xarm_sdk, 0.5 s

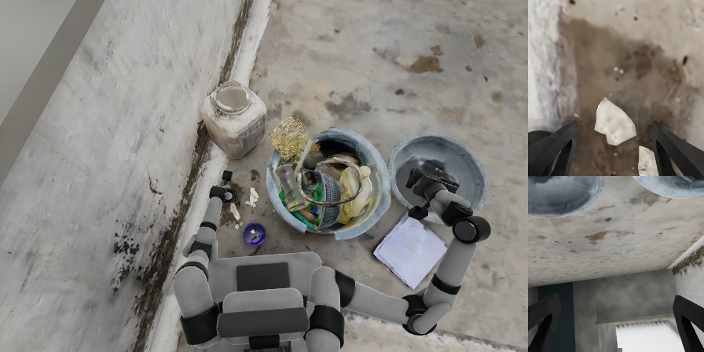R 364 -540 523, 73 -23 -64, 40 91 13, 89. L 508 150 25, 29 -8 -95, -25 -97 0, 60. Camera 61 -8 1404, 36 -2 -93, -7 -100 -1
right.set_servo_cartesian([363.9, -539.7, 523.2, 168.8, 49.4, 147.9])
right.set_gripper_position(841)
left.set_servo_cartesian([508.0, 149.6, 25.1, 180.0, -17.3, -14.6])
left.set_gripper_position(568)

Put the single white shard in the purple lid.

right.set_servo_cartesian([363.9, -539.7, 523.1, 168.9, 49.4, 147.9])
right.set_gripper_position(847)
left.set_servo_cartesian([511.6, 150.0, 27.3, 180.1, -17.7, -14.8])
left.set_gripper_position(575)
